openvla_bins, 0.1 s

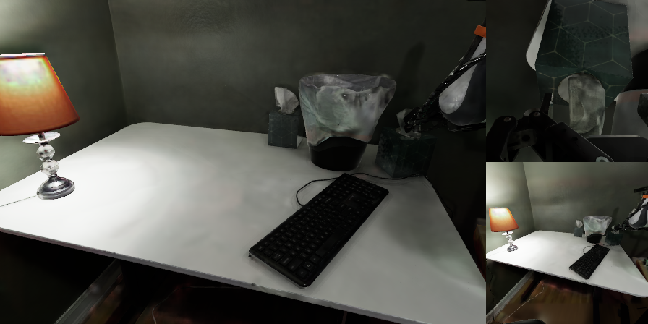R 506 -98 860, -2 41 91, -98 18 -10, 86. Camera 451, 0 -90 -43

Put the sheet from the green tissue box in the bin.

127 128 134 128 126 128 230
